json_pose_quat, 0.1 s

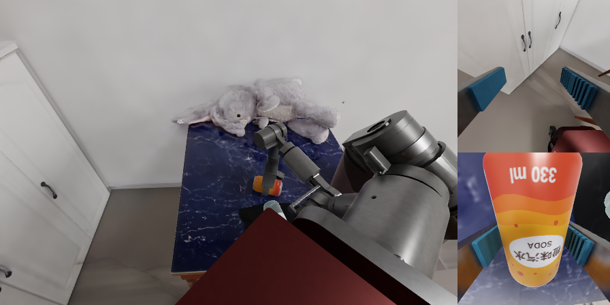R 285 -557 37, 0 0 -100, -47 88 0, 65. L 462 366 68, 75 -1 -66, 0 -100 1, 74. Base. Head -46 46. Camera 32 -55 784, 48 -51 -72, -72 -69 1
{"right": {"position": [0.285, -0.557, 0.037], "rotation": [0.001, 0.244, -0.970, -0.001], "gripper": 0.065}, "left": {"position": [0.462, 0.366, 0.068], "rotation": [0.005, 0.912, 0.001, 0.410], "gripper": 0.074}, "base": [0.000, 0.000, 0.000], "head": [-0.801, 0.798]}

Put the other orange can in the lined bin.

{"right": {"position": [0.282, -0.553, 0.056], "rotation": [0.003, 0.248, -0.969, -0.006], "gripper": 0.059}}
